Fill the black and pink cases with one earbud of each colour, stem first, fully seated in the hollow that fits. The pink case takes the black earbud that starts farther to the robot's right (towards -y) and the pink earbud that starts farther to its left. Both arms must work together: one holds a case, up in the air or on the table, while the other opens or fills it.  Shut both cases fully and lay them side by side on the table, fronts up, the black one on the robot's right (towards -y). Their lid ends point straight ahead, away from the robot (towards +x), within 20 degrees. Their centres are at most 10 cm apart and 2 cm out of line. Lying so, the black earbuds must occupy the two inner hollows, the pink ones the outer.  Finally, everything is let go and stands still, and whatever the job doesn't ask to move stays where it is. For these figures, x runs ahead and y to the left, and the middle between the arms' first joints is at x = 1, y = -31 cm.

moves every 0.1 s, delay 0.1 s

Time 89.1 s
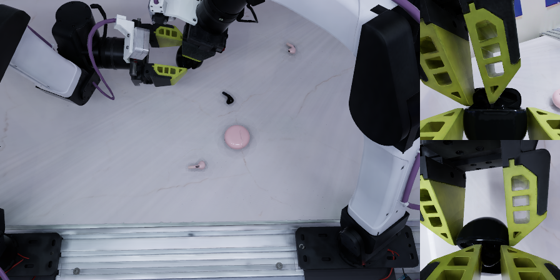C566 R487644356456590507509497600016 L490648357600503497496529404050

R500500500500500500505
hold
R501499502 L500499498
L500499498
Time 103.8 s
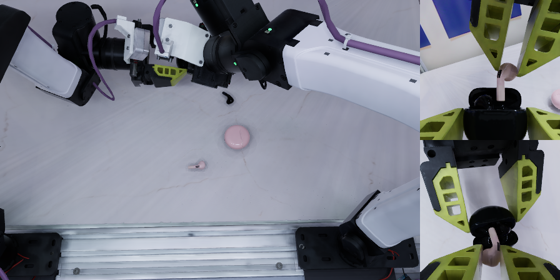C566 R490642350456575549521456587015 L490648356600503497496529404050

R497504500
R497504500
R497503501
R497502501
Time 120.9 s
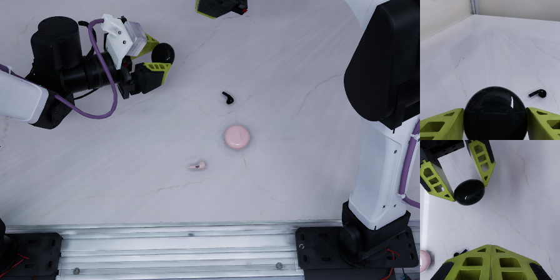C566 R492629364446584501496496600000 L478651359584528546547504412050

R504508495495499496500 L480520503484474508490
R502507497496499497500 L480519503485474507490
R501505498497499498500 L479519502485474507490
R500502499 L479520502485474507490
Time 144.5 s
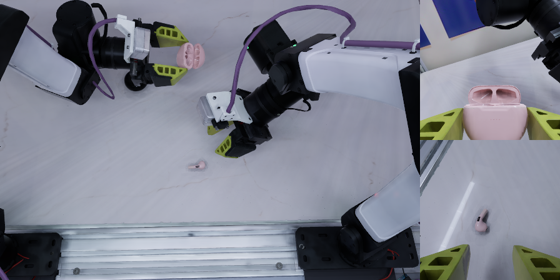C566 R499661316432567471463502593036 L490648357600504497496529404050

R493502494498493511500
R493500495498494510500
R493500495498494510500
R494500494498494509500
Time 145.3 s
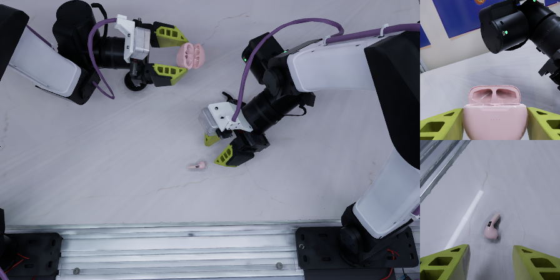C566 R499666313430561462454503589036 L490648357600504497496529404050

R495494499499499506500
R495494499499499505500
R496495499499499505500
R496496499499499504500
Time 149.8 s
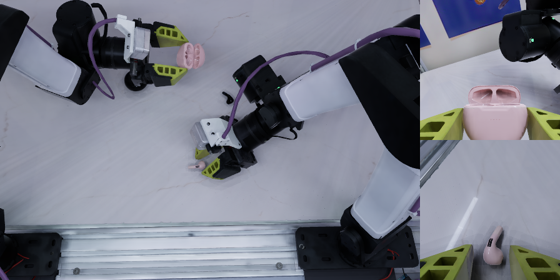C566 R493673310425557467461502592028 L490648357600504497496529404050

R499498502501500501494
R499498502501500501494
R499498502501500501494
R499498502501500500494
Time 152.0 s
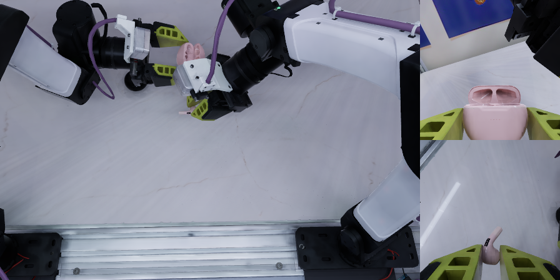C566 R490644331432570480457484589015 L490648357600504497496529404050

R523485531500495477500
R522497524498496478500
R520503516497496480500
R518505513497497483500
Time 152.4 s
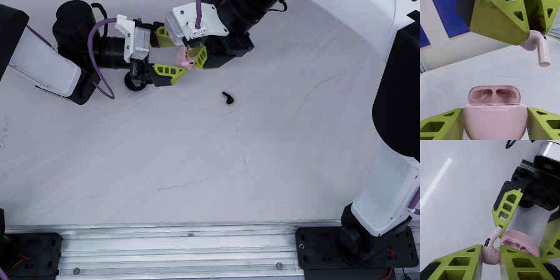C566 R491635344442580484453483587015 L490648357600504497496529404050

R514510512498497485500
R511515510498498486500
R508519508497498488500
R506519506497498489500
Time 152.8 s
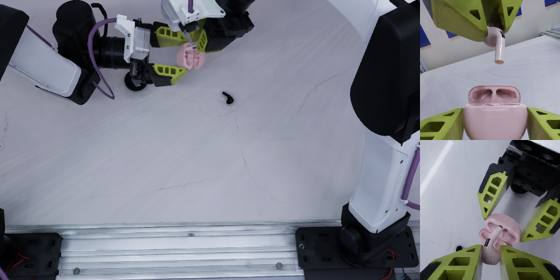C566 R492634350451586487450485585015 L490648357600504497496529404050

R506517505498498490500
R505516504498498491500
R503515503498498492500
R502516503498498492500
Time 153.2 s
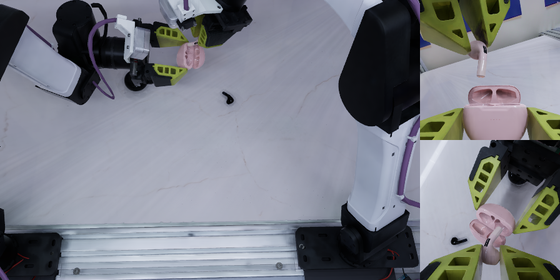C566 R493635354456589489449485585015 L490648357600504497496529404050

R502516502498498492500
R503515500497498493500
R504514498496498494500
R504514496495498495500
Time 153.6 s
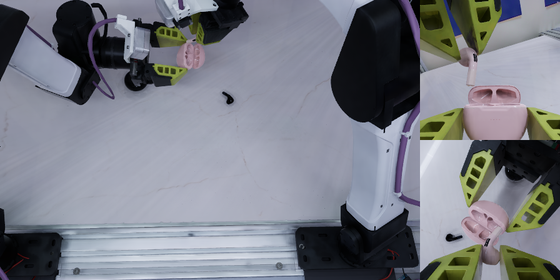C566 R492636355459590490448485584015 L490648357600504497496529404050

R504514495495498495500
R504514495495498496500
R504513496496498496500
R503511496496499496500
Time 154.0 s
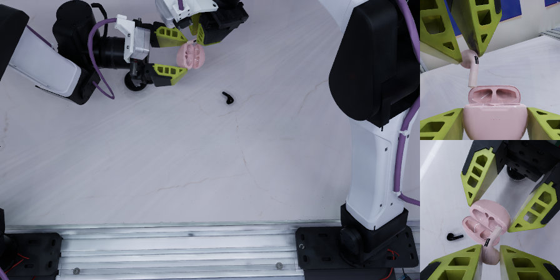C566 R492638355460591488447488584015 L490648357600504497496529404050

R502507497498499497500
R501503498
hold
hold
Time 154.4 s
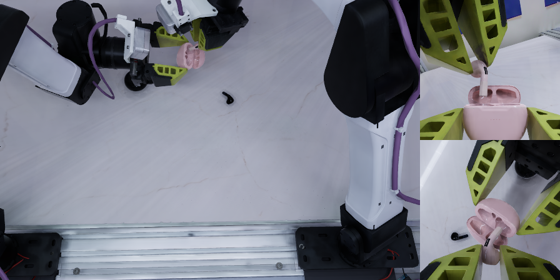C566 R493640354463592486446491584015 L490648357600504497496529404050

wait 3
R499500498
R499501499
R498502499
R499502500
R498503501
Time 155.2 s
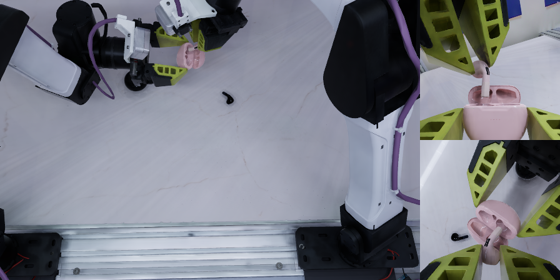C566 R493640354463592486445491583015 L490648357600504497496529404050

R498504501
R497505502
R497506502
R497507503
R496507504
R496508504
R496508504
R497506504
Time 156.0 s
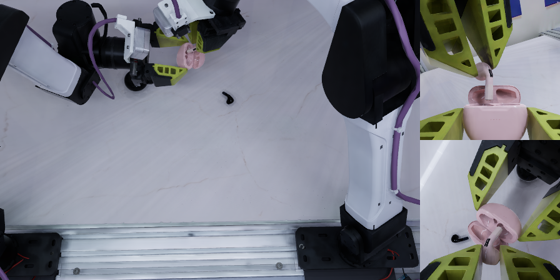C566 R492640353463592485445491583015 L490648357600504497496529404050

R497506505
R498506505
R498506504
R499505502
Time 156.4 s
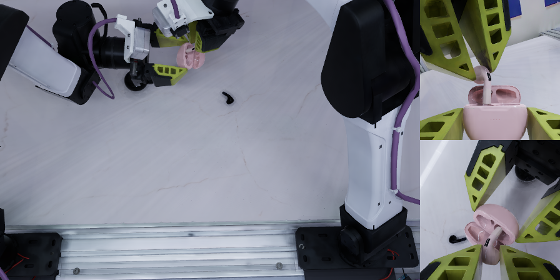C566 R491641354463592486445490583015 L490648357600504497496529404050

R500504501
R501503500
hold
hold
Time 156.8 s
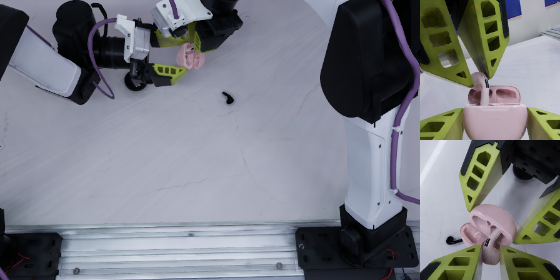C566 R491642355463592487445490583015 L490648357600504497496529404050

hold
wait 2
R499499498501501500500
R497498496502501500500
R497497496
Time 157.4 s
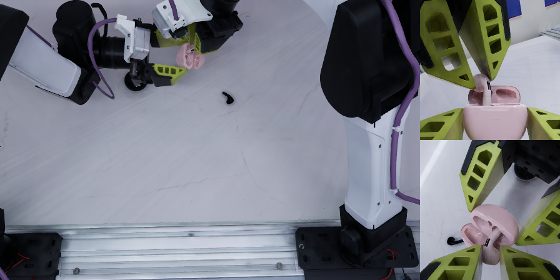C566 R491643354463592486446491584015 L490648357600504497496529404050

R497493498503500501500
R498492498503500501500 L500498500
R499492498 L500498500
R499493498 L500498500
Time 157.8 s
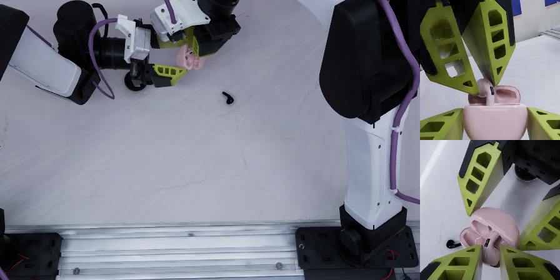C566 R490644354463592486447491584015 L490648357600504497496527404050

R498493499 L500497500
R497493499503499501500 L500497500
R497494499503499501500 L500497500
R496495500503499501500 L500497500
R496496501 L500497500
R496497501 L500497500
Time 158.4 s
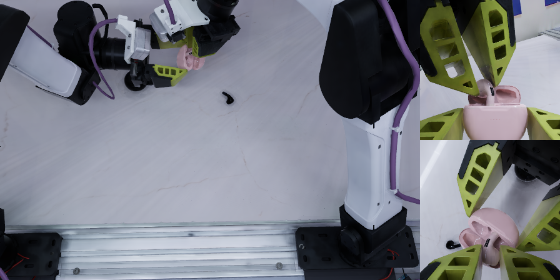C566 R490644354463592487447491584015 L490648357600504497496528404050

R498497501
R499498500
R500497500
R499497500
R499497500
R500497500
R500497500
R500498500
R499497500
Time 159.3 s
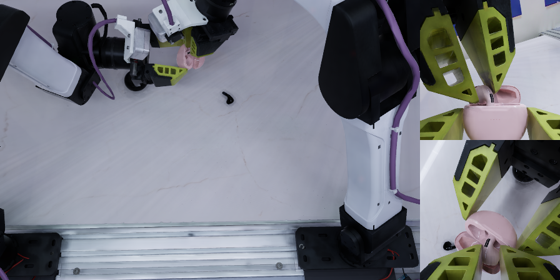C566 R489644354463592487446490584015 L490648357600504497496529404050

R500497500
R500497500
R500497500
R500497500
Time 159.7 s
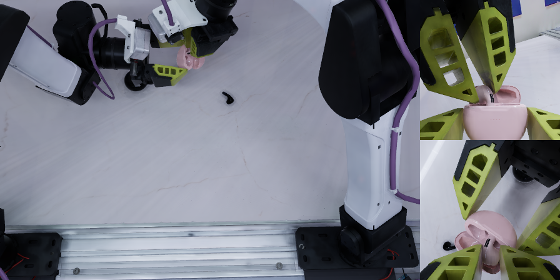C566 R489645354463592488446489584015 L490648357600504497496529404050

R500496500
R500497500
R500497500
R500497500
R499497500
R500497500
R500497500
R500497500
R500497500
R500497500
R500498500
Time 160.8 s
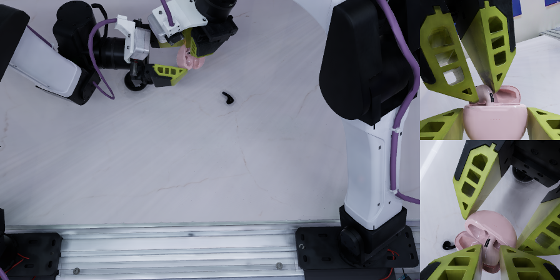C566 R489644354463592488446489583015 L490648357600504497496529404050

hold
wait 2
R499499500500500500514
R500499500500500500507
hold
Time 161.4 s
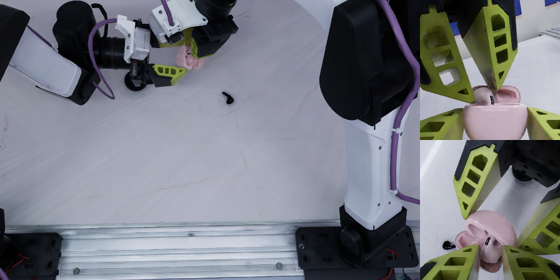C566 R489644354463592488446489583022 L490648357600504497496529404050

hold
hold
hold
hold
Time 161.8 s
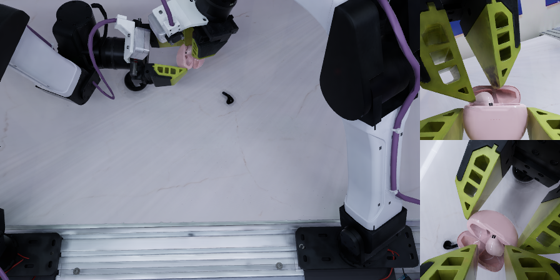C566 R489644354463592488446489583023 L490648357600504497496529404050

R500498501
R501496501
R505488502
R508480503
R512477502500508503500
R515479499499515505500
R517485496497522507500
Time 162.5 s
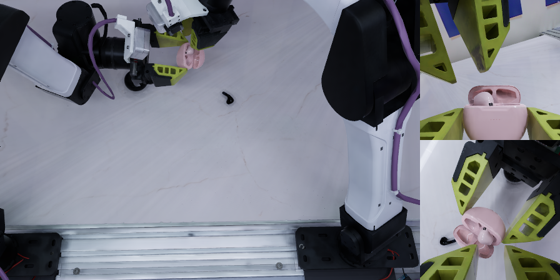C566 R491637355460591493450485585023 L490648357600504497496529404050

R513488497498526510500
R508494499499527512500
R505497501499528513500
R503499504500528514514
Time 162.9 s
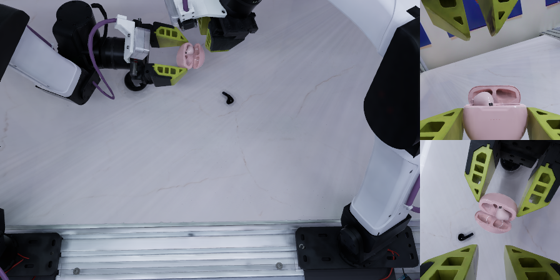C566 R496634352455589501470483594023 L490648357600504497496529404050

R502500505501528515514
R502503505502529515508
R502504506502529515500
R503506508503529515500
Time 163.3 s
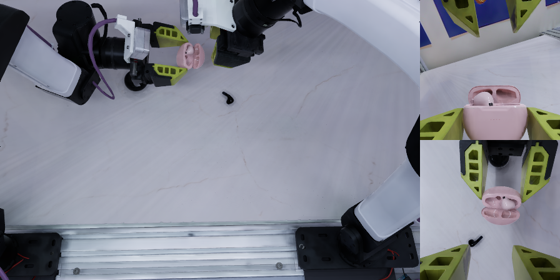C566 R499635348447584515500482598036 L490648357600504497496529404050

R503508509504530514500
R504512509505530513500
R505512510505531513500
R503513510506530513500
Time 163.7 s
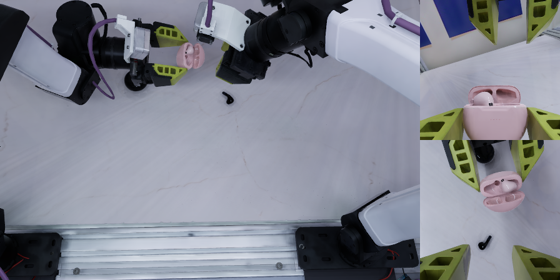C566 R502640347446579528525483595036 L490648357600504497496529404050

R503513511506531513500
R504515511507531513500
R505515511507532513500
R506516512508532514500
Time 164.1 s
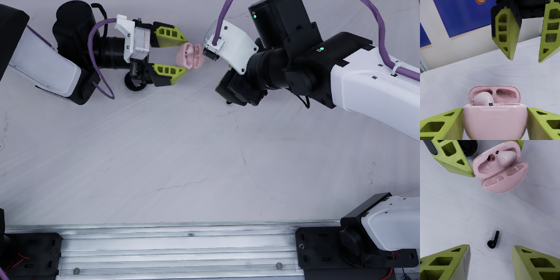C566 R504647344449575542550485586036 L490648357600504497496529404050

R506515513508532514500
R506515513509533515500
R505513514509532515500
R504504515509526513500
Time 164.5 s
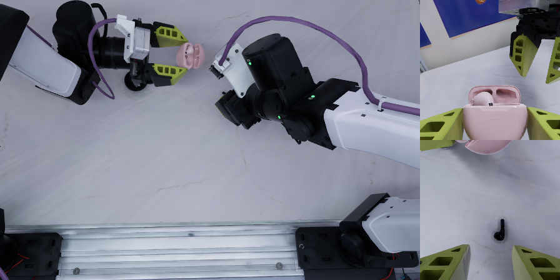C566 R506657342456571556571489570036 L490648357600504497496529404050

R504503517509524512500
R504506515508523510500
R505513510506521508500
R506512509505518507500
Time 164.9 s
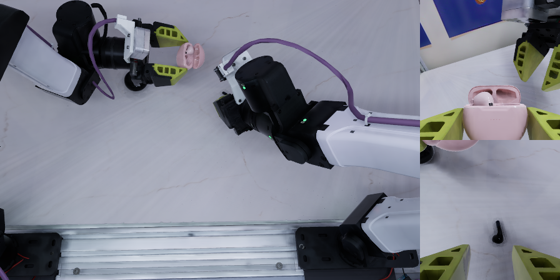C566 R506660344463564567584493553036 L490648357600504497496529404050

R506508510505517507500
R505506510505517507500
R505508508505517506500
R506510507504517506500
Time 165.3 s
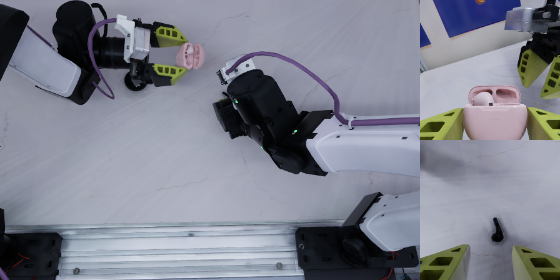C566 R506662344468561572590497543036 L490648357600504497496529404050

R508510507504516505500
R507506507504513504500
R507503506504510503500
R506502506504507502500
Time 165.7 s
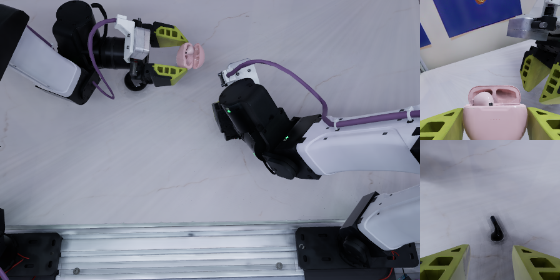C566 R507664345473560575594500534036 L490648357600504497496529404050

R506503505503506501500
R506504504503505500500
R506505504503505500500
R505504503502504500500
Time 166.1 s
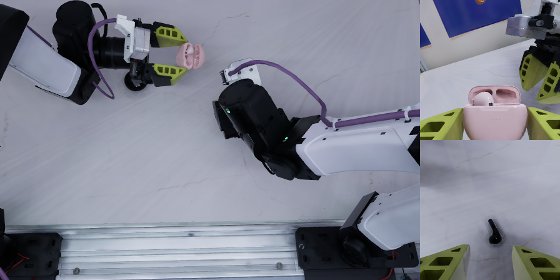C566 R507664346474559577595500532036 L490648357600504497496529404050

R502501502502502500500
R500498502
hold
hold
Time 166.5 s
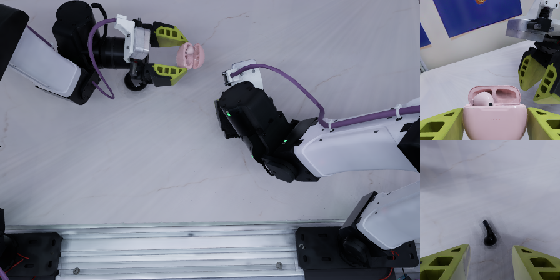C566 R508664347476557579596500529036 L490648357600504497496529404050

R500502499
R500502499
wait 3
R498508504
R497513508
R495515510
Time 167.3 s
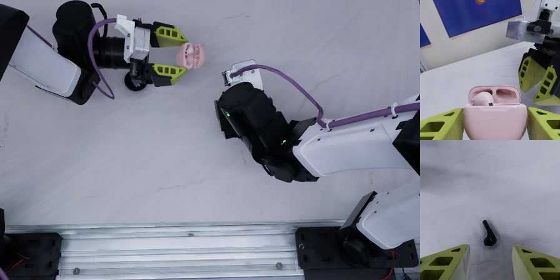C566 R508667347477558578596498529036 L490648357600504497496529404050

R494506510
R493500511502499504500
R492498511502499504500
R492501510502498503500
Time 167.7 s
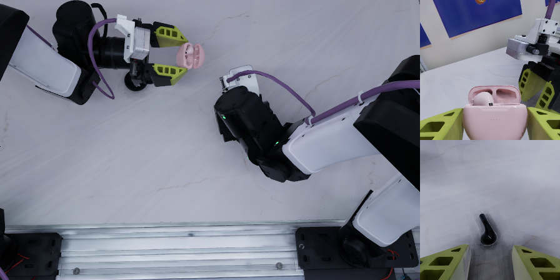C566 R508671348478559578596497529036 L490648357600504497496529404050

R492502510501498503500
R492499510502498503500
R491499510502498504500
R491499510502498504500
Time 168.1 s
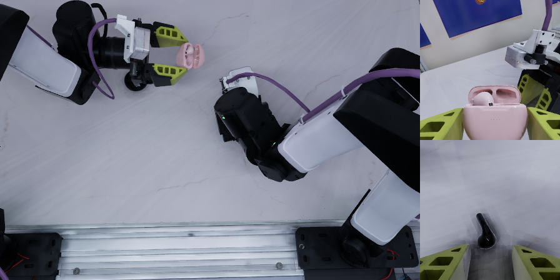C566 R508674349479559578596497528036 L490648357600504497496529404050

R492499509501498503500
R493499507500497502500
R494499505499497502500
R494499504499497501500
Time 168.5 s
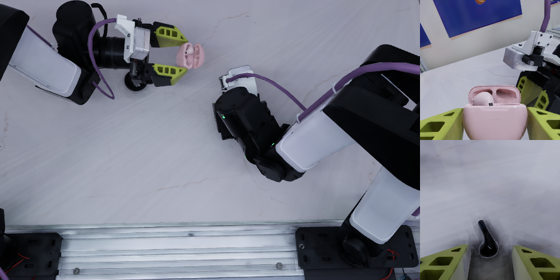C566 R507674350478557579596498528036 L490648357600504497496529404050

R494499504499497501500
R494499504
R494499503
R495499502
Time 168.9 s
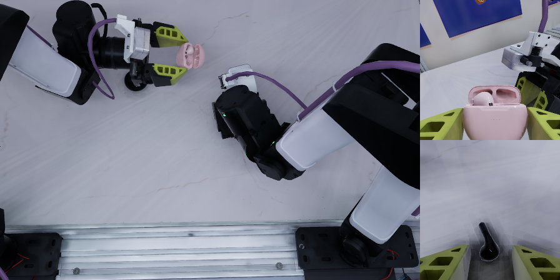C566 R507674351476557578595499530036 L490648357600504497496529404050

R497499501
hold
hold
hold
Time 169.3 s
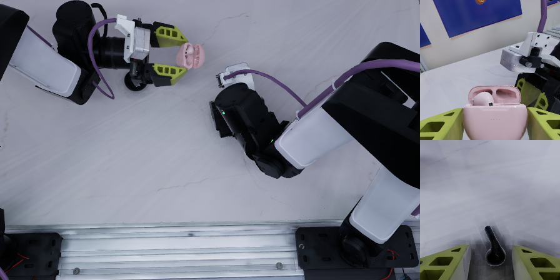C566 R506673351475557578595500531036 L490648357600504497496529404050

hold
R501500500500501500495
R501500500500501500495
R501500500500501500494
R501500500500501500494
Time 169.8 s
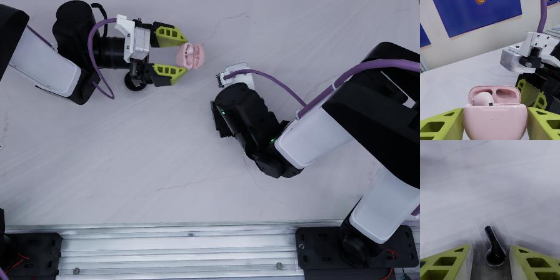C566 R506673351475557578595500531030 L490648357600504497496529404050

R501499500500501500494
R501499500500501500494
R501499501500501500494
R501499501500501500494
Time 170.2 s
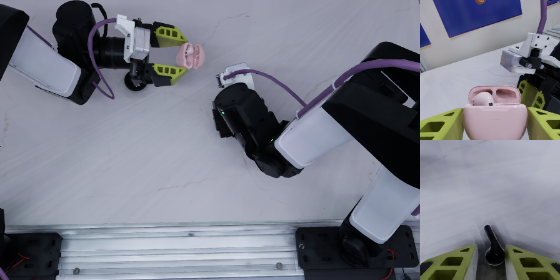C566 R506674351475558578595499531022 L490648357600504497496529404050

R501499501500501500494
R501499500501501500494
R501499500501501500494
R501499500501501501495
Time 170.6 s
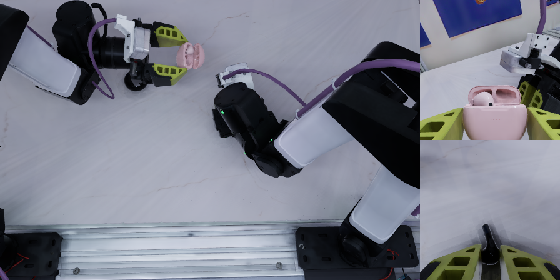C566 R506674351475558578595499531015 L490648357600504497496529404050

R501499500501501501495
R501499500501500500495
R501499500500500500507
hold
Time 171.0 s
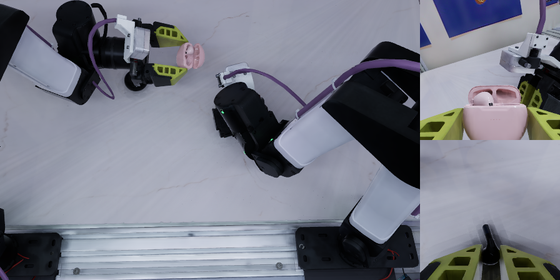C566 R506674351475558578595499531015 L490648357600504497496529404050

hold
hold
R500486500499497499500
R499472499498494497500
R497454499497491496500
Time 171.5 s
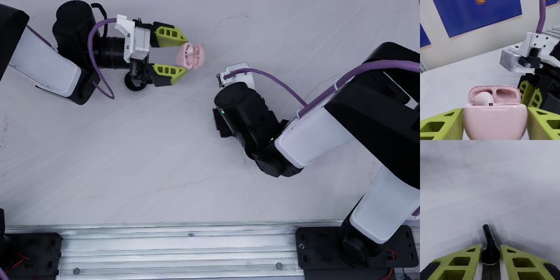C566 R507672351476558578595499530015 L490648357600504497496529404050

R492444498495488494500
R491443494492485491500
R494448488488483487500
R495453484485480484500
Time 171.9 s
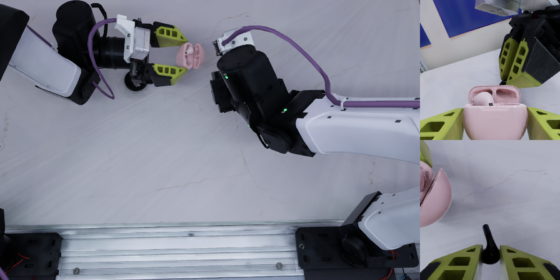C566 R503647354470556577593497538015 L490648357600504497496529404050

R495455482484478483500
R492465481483475482500
R490474479482474481500
R486498480482473481500
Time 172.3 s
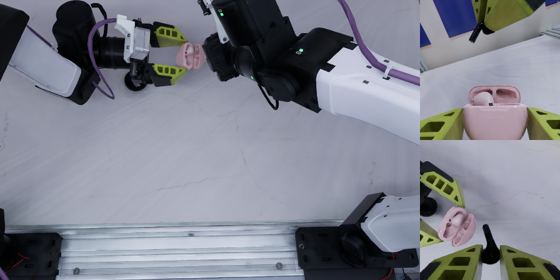C566 R500628354466565567584490553015 L490648357600504497496529404050

R483521482481473481500
R489532483483479485500
R492530486486483489500
R491519490491486494500
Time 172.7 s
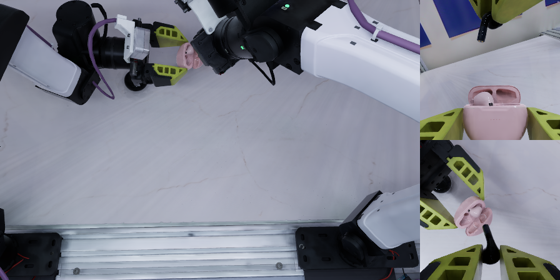C566 R496632352467578553572485567015 L490648357600504497496529404050

R488513495494488497500
R487512496494490498500
R488511497495491499500
R488509497495492499500
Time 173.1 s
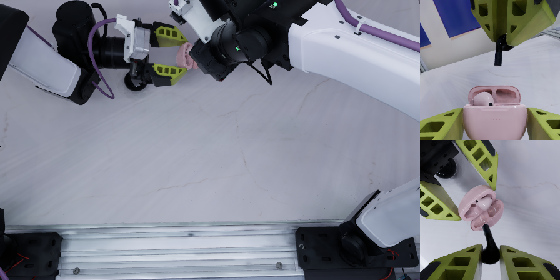C566 R495637351467582547566484573015 L490648357600504497496529404050

R488508498495492500500
R488508498495492500500
R489507498496492500500
R490505497496494501500
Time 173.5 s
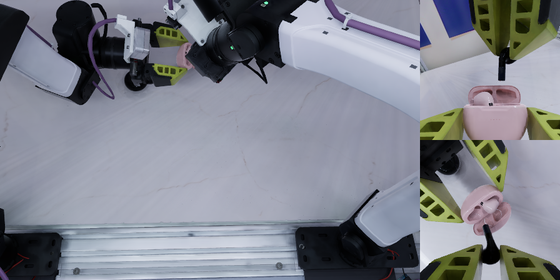C566 R494640351468584544563484576015 L490648357600504497496529404050

R491502498497495501500
R491500498497495502500
R491500498497495502500
R492500497497495502500
